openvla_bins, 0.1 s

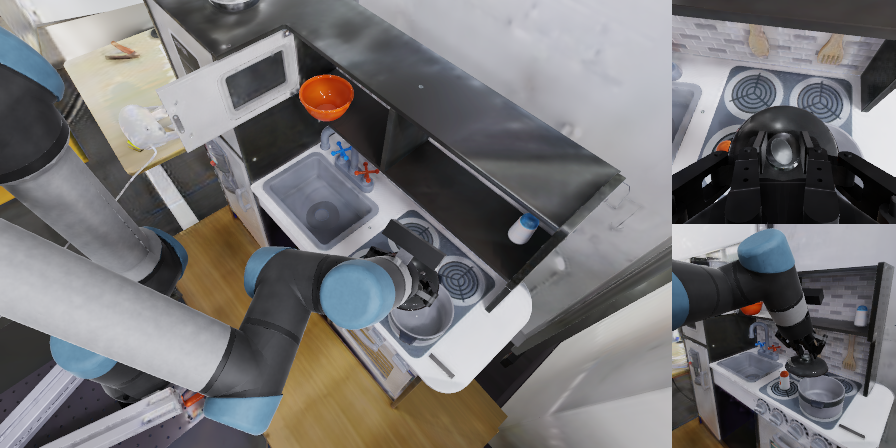R 133 84 703, 39 2 92, 76 56 -33, 29. Camera 1313, 0 -52 -85

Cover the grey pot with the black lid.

128 127 127 128 128 128 1
